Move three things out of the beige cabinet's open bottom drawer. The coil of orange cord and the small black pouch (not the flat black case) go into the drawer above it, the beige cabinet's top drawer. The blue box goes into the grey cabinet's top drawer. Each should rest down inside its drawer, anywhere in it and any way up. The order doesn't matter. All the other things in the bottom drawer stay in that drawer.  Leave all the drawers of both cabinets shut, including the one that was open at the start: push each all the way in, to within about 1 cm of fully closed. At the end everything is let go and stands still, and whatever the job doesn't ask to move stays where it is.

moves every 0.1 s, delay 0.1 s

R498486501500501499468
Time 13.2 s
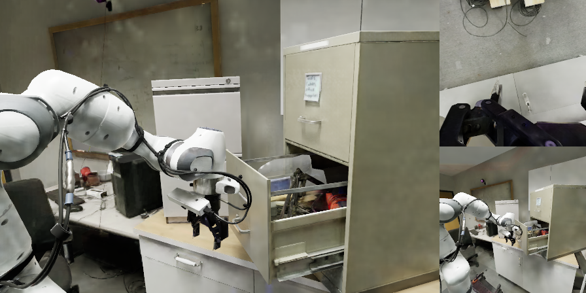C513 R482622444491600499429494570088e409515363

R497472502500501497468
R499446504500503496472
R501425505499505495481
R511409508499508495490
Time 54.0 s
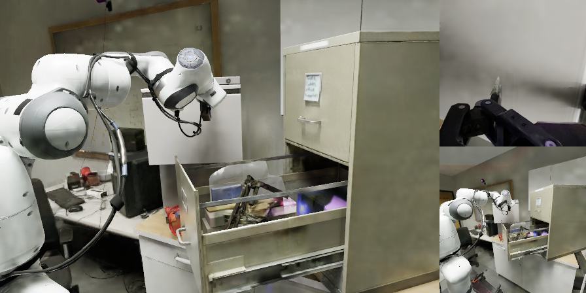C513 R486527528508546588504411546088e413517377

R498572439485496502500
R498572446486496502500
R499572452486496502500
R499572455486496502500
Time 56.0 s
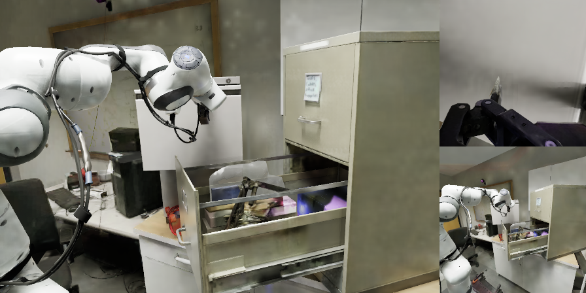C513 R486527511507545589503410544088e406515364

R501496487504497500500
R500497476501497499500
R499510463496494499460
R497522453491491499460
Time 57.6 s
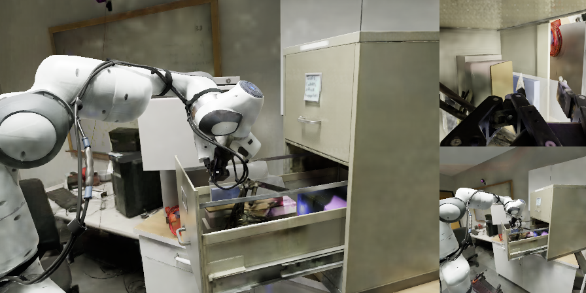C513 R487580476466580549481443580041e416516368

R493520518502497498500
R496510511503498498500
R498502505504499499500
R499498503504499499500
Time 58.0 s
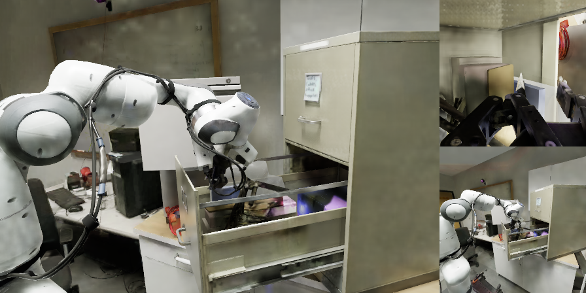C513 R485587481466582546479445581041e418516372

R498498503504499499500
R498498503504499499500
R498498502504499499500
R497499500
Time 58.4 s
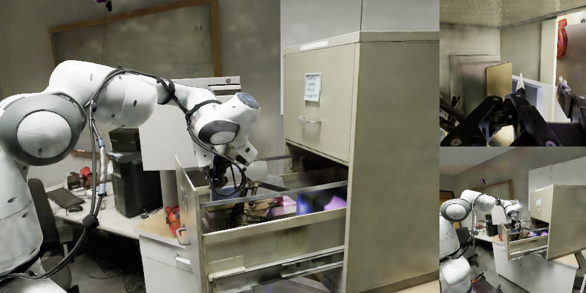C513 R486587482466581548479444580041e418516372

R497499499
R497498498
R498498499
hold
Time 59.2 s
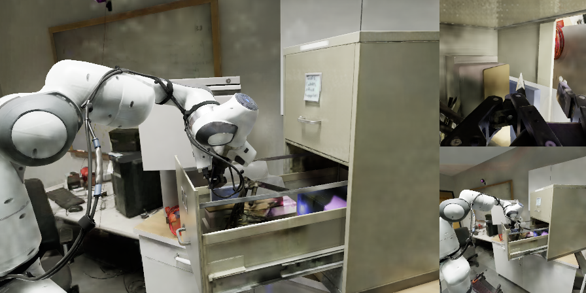C513 R485586482466580550478442578041e417516371

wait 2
R498508504
R495515507
R493521510
R491525511
R491526512
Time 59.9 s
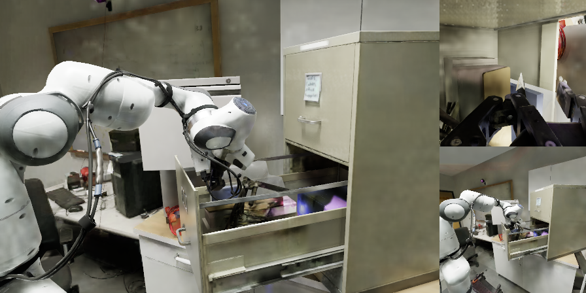C513 R483589483467580550478442579041e417516371

R491526513
R493522514
R495519514
R499513515500500499500
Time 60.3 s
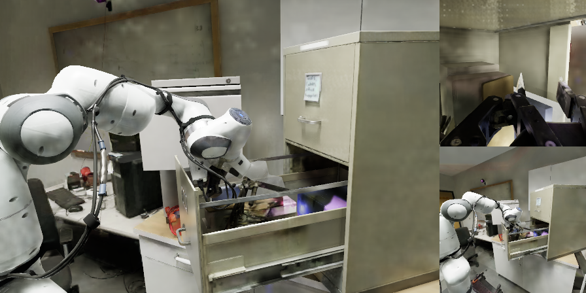C513 R481596486466580550479442579041e417517373

R501509516
R502505513
R502503510
R502501508
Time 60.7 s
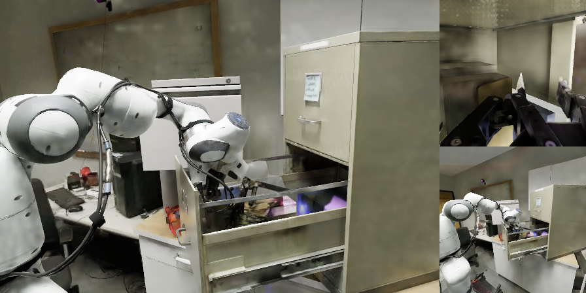C513 R480599489467580550478442579041e418517375

R502500507
R502500507
R502500506
R502500505
R502500505
R501500505
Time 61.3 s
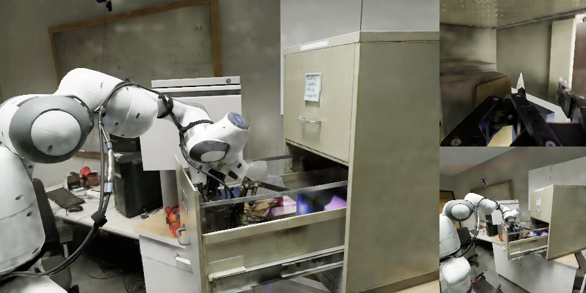C513 R481599489467580550478442579041e418517375

R500500504
R499499504
R498499504
R498499504
R502499505501501498500
R505499506501502496500
R509499507501503495500
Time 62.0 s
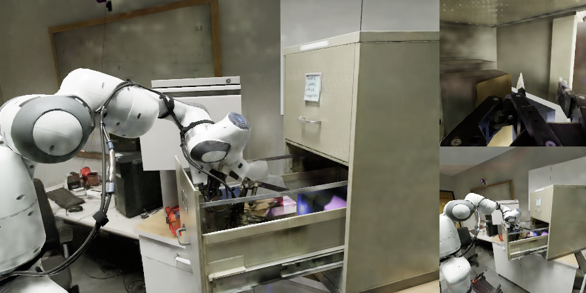C513 R482600489468580550478442579041e419517376

R511499507502504494500
R511500507502504494500
R511500507502505494500
R508503506502504494493
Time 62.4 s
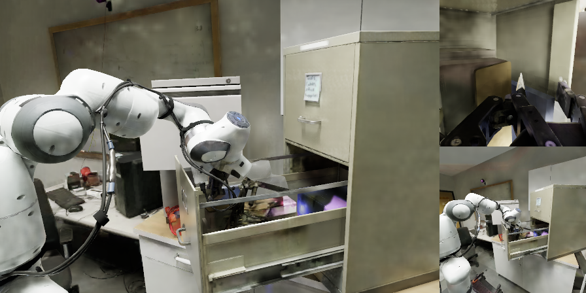C513 R485599491473581552478442579041e419517376

R505505506501504495493
R501505504501503497461
R498505502500502498466
R496505500500501499469
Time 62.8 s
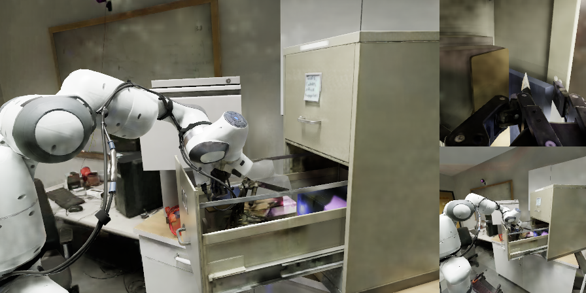C513 R488599492478581554477442578029e419517376

R496505498499501500473
R496505498499501500473
R496505498499501500473
R496505498
R496505498
R496505498
R496505498
R496505498
R496505498
R496505498
R496505498
R496505498
R496505498
R496505498
R496505498
R495499495
R493493491499500502490
R492487488498499502490
R491481485497499502490
R491473482495499502490
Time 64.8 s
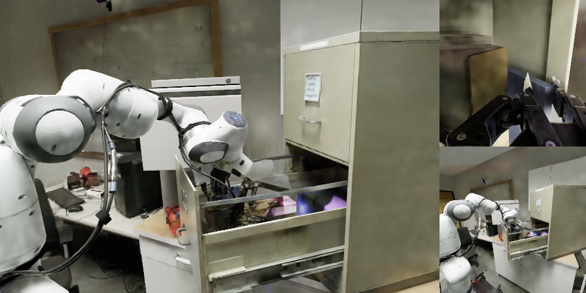C513 R488599493478582554477442578026e418517376

R491466479493499501490
R492462478490500499490
R494461477488500498490
R494460477483500496476
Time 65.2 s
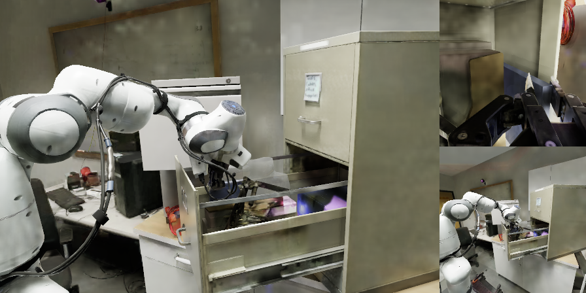C513 R486593490478585548476447582023e417517374

R494459478480501494478
R495459478478501493480
R496458479478502493481
R497455478481502493482
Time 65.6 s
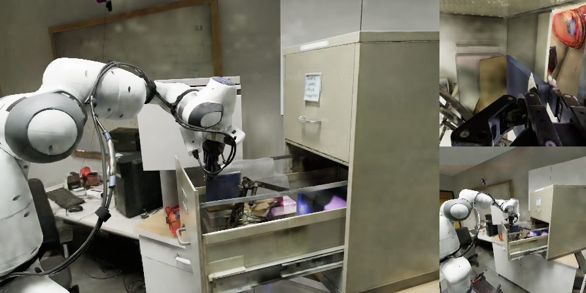C513 R484582487482593533473464589017e416517374

R499452478483503493483
R500447476488504493484
R501443473492504493485
R500436469496505492490
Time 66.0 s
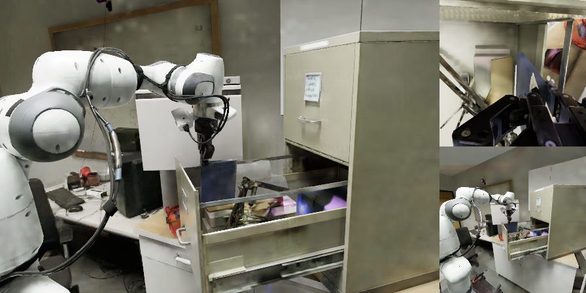C513 R481569484489597521471477593015e415516375

R497430465499506492490
R492419464504510494490
R488411464508512496490
R485407467511514497490
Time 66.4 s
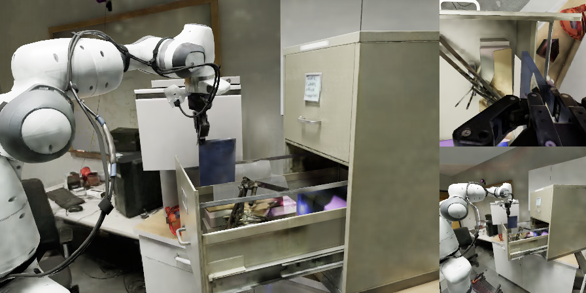C513 R480548479496597524475475594014e413516371

R483406471513514498490
R480407477516513500490
R479408482517513501490
R479409486518512502490
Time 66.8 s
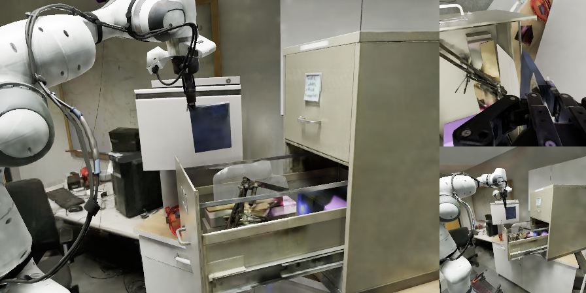C513 R475520475503591540484461591014e409515364

R479409489518512503490
R478410496519512504490
R477411503520513505490
R476420521520513507490
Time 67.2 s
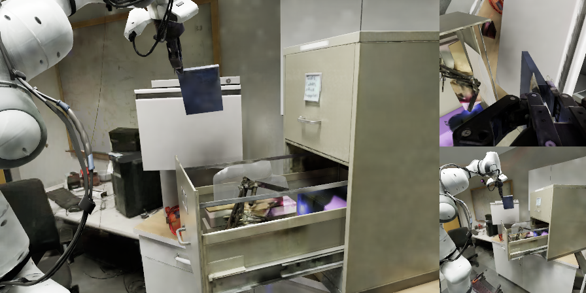C513 R467492475506581559494441581014e407515363

R477428540520514509490
R481456563516514512490
R486480579512513515490
R491505587507512517490
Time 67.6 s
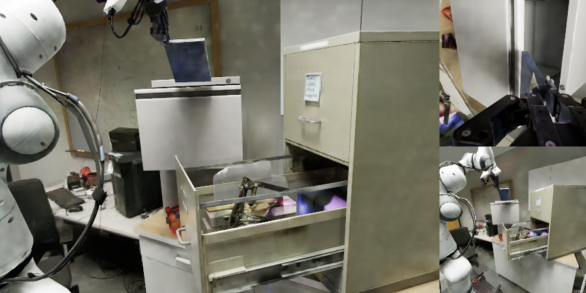C513 R458473486507568573509427567014e409515368

R496519588503512518490
R498527584501513518490
R499530580500514518490
R498531573500516518490
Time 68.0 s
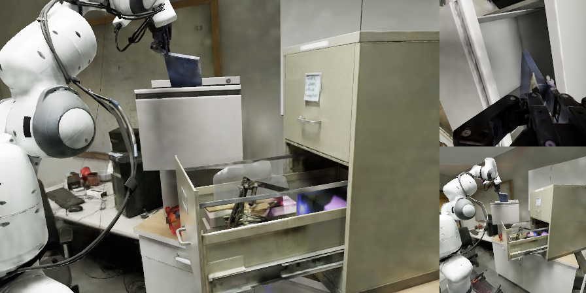C513 R453481514500566575530429563014e415519384

R497532568500517518490
R498529555499518517490
R499527544498518516490
R500526532496519516490
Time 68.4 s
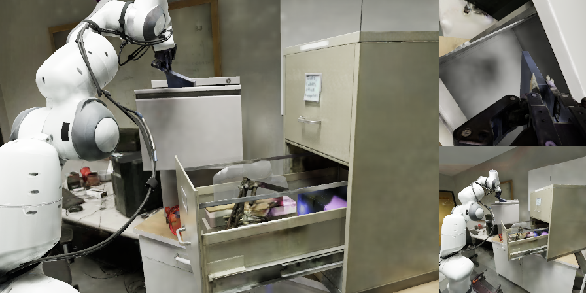C513 R449495536497568573551438559014e419524398

R501527525495521516490
R502530519494522516490
R501534516492523517490
R502536511491524518490
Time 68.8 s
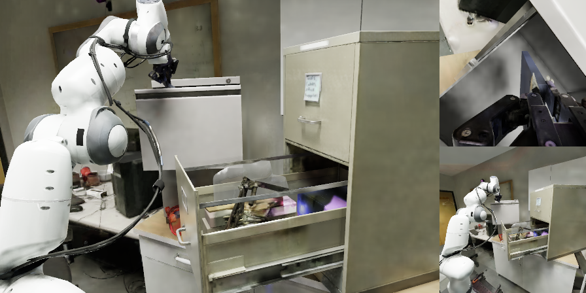C513 R445506546497572570571453552014e419529406

R502538507489524518490
R501540497486524518490
R501539489484524518490
R504532486486519513490
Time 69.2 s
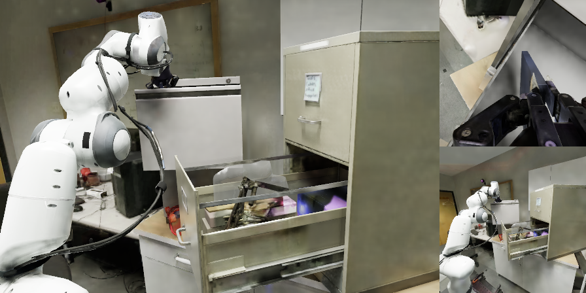C513 R441521551495579562588474540014e419532411

R508526487488514508490
R511517489492510503490
R513512490494507501490
R514508490496506499490
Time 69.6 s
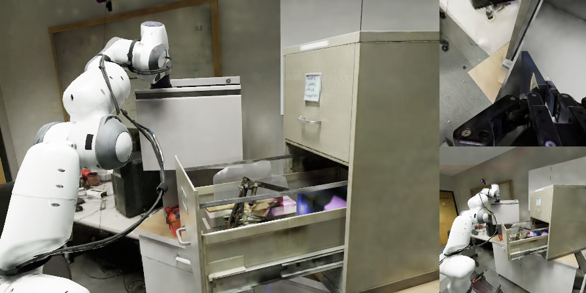C513 R439530550493584554594487532014e419534413

R514507489497505499490
R514507489497504499518
R514507489497504499518
R514507489496504499518
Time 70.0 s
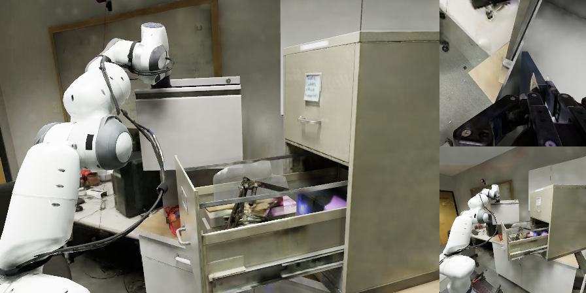C513 R439531551493584554594488532018e419534414

R514504488497504498510
R513500488498504498500e499492491
R513500488498504498500
R511499489498504499500
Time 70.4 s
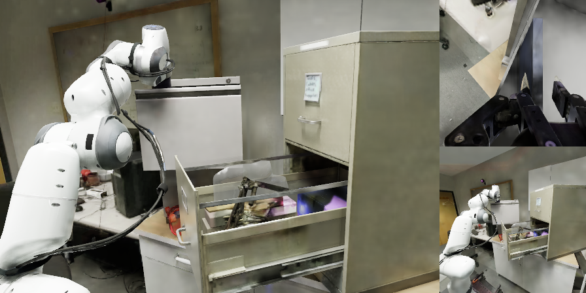C513 R441533550494585552594488531032e419534413

R507498491
R502499494
R500500496
R499501498
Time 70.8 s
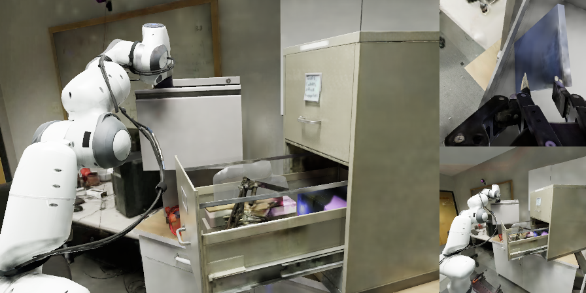C513 R443532548496585552595487528032e418533412

hold
hold
hold
hold
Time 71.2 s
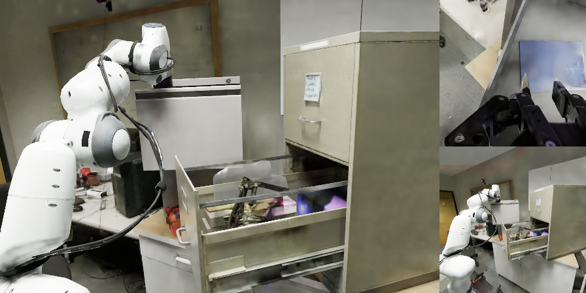C513 R443532548496586552595488528032e418532411

hold
R499487499503498499500
R499474499506496497500
R500456503512489490500
R502442509517482483500
R504437506518475476500
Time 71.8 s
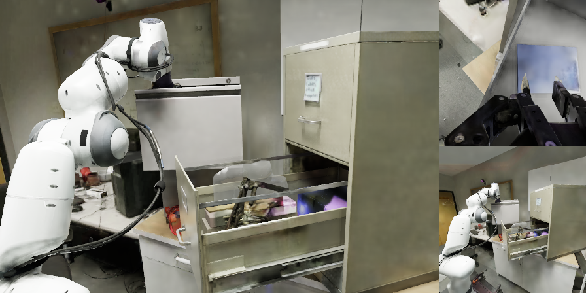C513 R443526547497583556593482532032e418531410

R505437502518471471500
R506445491514469469500
R508452481510468469500
R510464471506468469500
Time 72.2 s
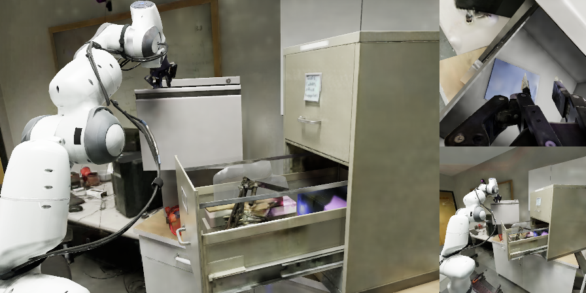C513 R444508546502573568573452550032e417528406

R510471465504468470500
R508479461502468471500
R506484459501467471500
R505489457500467472500
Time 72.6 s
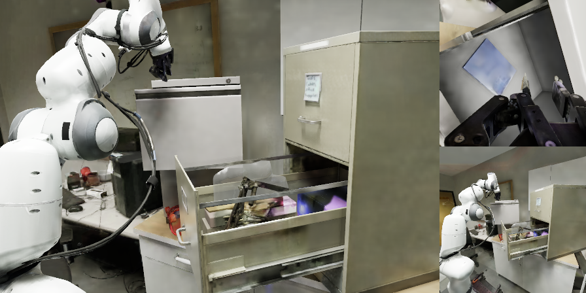C513 R448498536503570571537433565032e417524397

R504493455499468472500
R503499454499468472500
R503503454498468472500
R504509455497468473500
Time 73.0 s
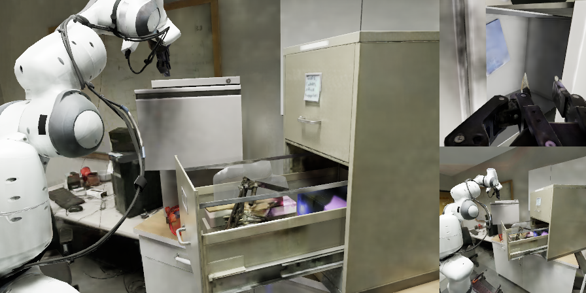C513 R451494524502570571495429570032e414519386

R505513456496468473500
R507519459496467473500
R508523462496467473500
R509529466495467473500
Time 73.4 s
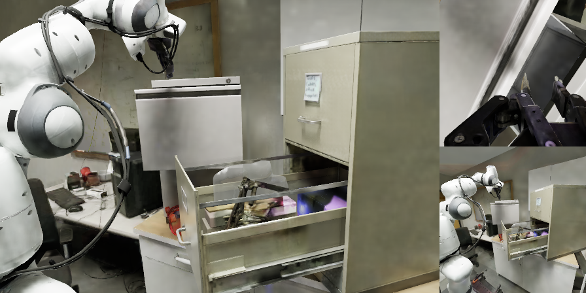C513 R453496511501573568455439566032e411516376

R509532469495466473500
R509536475495465473500
R510539480495465473500
R511544487495464473500
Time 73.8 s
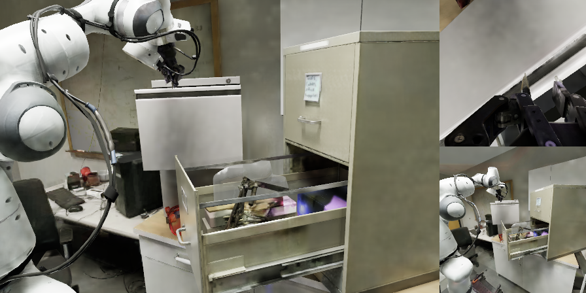C513 R457506503501578563423461550032e409515369

R512546493495464472500
R512544507496466473500
R512541518497469474500
R509527524498477480500
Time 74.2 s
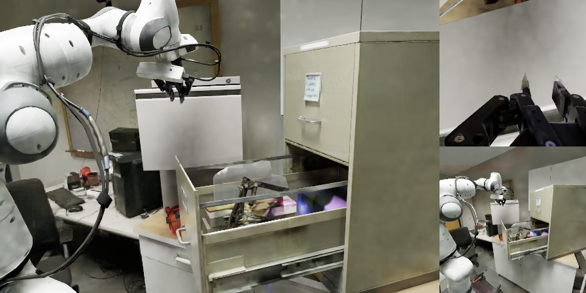C513 R461520500501582557404485522032e408515366

R507515528500485486500
R506504529501491492500
R506498529502495494500
R506494529502496495500
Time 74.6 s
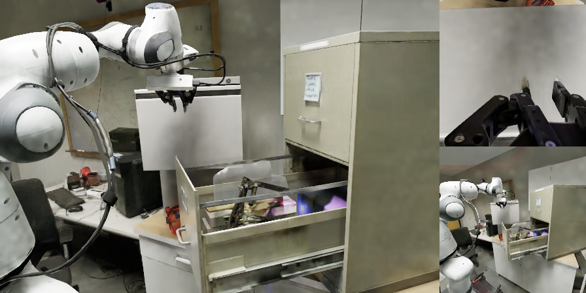C513 R462527505501583555400496509032e409515368

R506492530502497496500
R506492534502497496500
R507492537503498496500
R507492543504498496500
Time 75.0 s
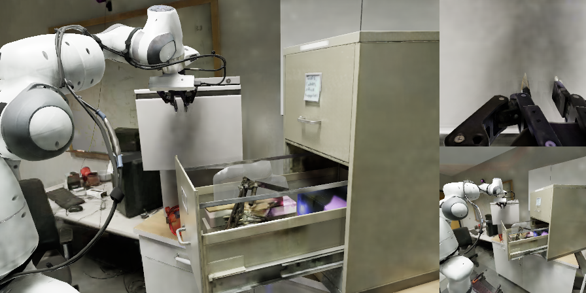C513 R462527509502583555400497507032e411516372

R507492549506498497500
R508492560509499497500
R508492568513499497500
R509492575516499497500
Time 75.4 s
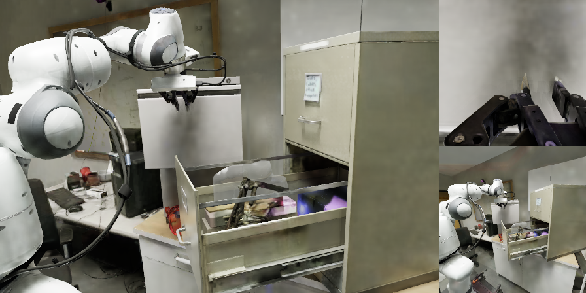C513 R463527516502582557400499506032e412517377

R509491577518500498500
R509491576519500498500
R509491575519499498500
R509490573519499498500
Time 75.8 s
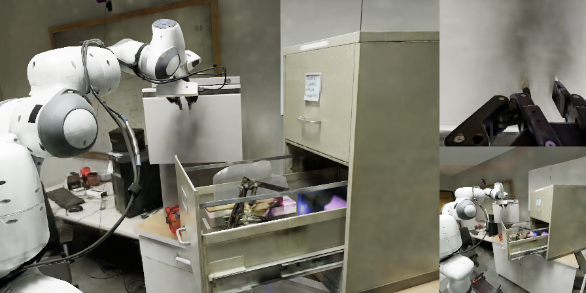C513 R464527532504574567400499507032e415519385

R509490572519499498500
R509489570518499498500
R509489568517498498500
R508488559514498498500
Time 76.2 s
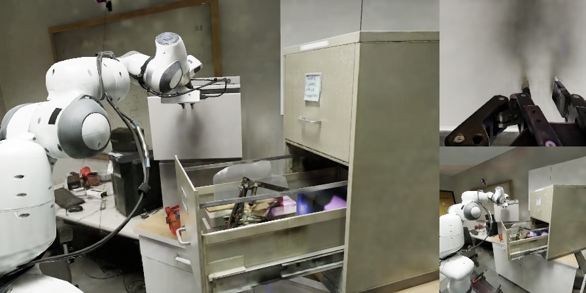C513 R464528547505564576400499507032e417522393

R508488551511498498500
R508488543509499498500
R507488539508499498500
R507488535507499498500
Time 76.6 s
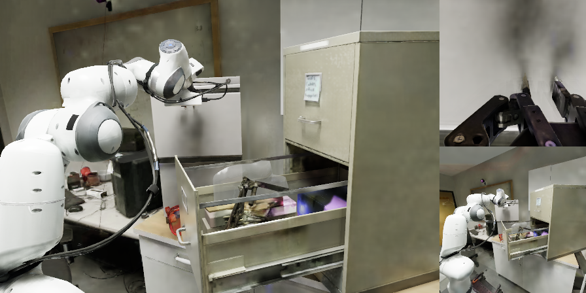C513 R465528557504560580400499506032e419526400

R507488532507499499500
R507489530506499499500
R506489528506500499500
R505490527505500499500
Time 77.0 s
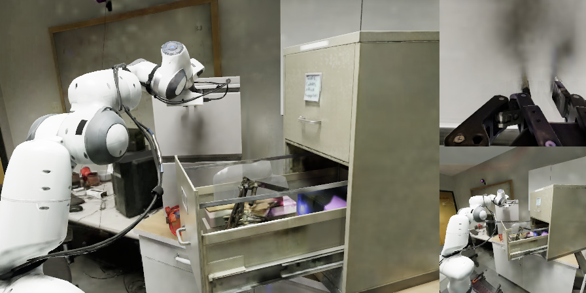C513 R466527562504558581400499506032e421529405

R505491527505500499500
R505491526504500499500
R505491526504500499500
R505491525504500499500
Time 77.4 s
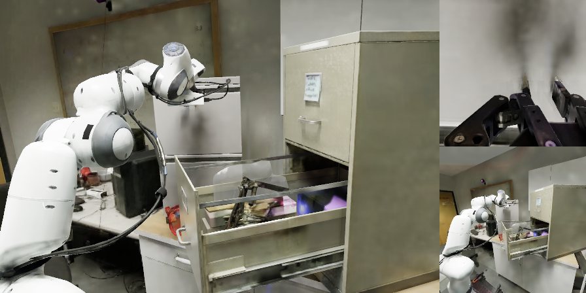C513 R466527565504558581400500505032e422531408

R505491528505500500500
R505491528506501499500
R505491528507501499500
R505491528508501499500
